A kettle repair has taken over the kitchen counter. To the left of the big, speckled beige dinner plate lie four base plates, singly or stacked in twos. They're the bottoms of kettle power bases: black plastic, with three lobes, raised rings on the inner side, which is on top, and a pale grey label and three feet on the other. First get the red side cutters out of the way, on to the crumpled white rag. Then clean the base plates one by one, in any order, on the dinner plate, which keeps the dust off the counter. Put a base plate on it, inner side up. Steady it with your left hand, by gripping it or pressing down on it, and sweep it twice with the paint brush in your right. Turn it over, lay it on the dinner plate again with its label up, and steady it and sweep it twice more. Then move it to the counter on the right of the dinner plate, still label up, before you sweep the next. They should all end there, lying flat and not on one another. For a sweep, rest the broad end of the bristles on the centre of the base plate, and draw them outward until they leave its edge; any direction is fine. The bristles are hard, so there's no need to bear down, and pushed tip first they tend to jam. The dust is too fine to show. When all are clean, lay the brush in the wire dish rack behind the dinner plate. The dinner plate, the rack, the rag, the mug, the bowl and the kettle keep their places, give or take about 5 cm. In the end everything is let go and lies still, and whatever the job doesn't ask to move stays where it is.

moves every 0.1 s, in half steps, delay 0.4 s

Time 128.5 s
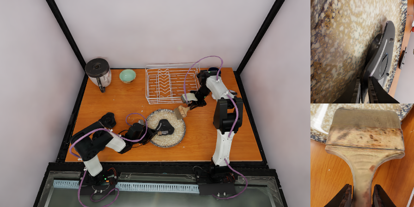C557 R543723381461591484468503595018 L498740352572552546543414530007

R443508459510474501490 L503494503
R467516468510484501490 L503494503
R487520482511490500490 L503494503
R504514496510496498490 L503494503
R508510500508496494490 L503494503
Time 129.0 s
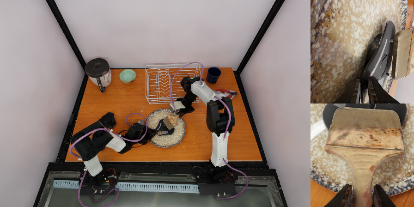C557 R528728371465590474450505587018 L498740352572552546543414530007

R511508500507496493490 L503494503
R513508501507496493490 L503492503
R528504511507502493490 L503494503
R544498520505508491490 L503494503
R560502527505516491490 L503494503
